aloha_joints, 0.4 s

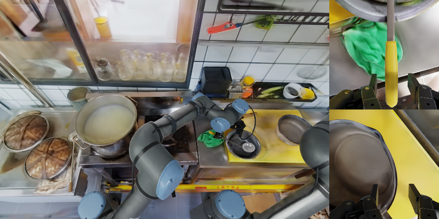R joints -147 -136 -55 -84 107 -18, 368 -977 140, 19 23 -95, -62 -72 -30, 45. L joints -140 -131 -63 -80 96 56, 390 -333 133, 3 12 -99, -95 30 1, 45. Camera -88 -2 1091, 57 -2 -82, -1 -100 1
[-2.448, -2.290, -1.097, -1.397, 1.671, 0.976, 0.51, -2.567, -2.367, -0.967, -1.472, 1.866, -0.316, 0.51]

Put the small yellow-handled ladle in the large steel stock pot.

[-2.443, -2.298, -1.142, -1.343, 1.671, 0.980, 0.47, -2.567, -2.367, -0.967, -1.472, 1.866, -0.316, 0.51]
